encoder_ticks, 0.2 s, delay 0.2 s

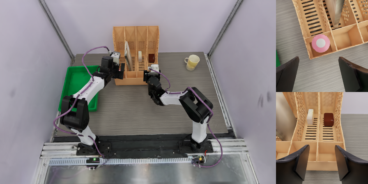R joints 41 111 57 50 41 1, 456 -54 161, 100 0 -5, 0 -100 1, 52. L joints -16 97 72 -11 0 0, 456 171 168, 77 -23 -59, -28 -96 0, 76. Camera -168 37 972, 50 0 -86, -2 -100 -1
2515,3309,2700,2616,2513,2063,52,1861,3148,2869,1917,2046,2049,76

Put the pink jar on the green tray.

2515,3309,2700,2616,2513,2063,52,1857,3200,2887,1952,2043,2047,68
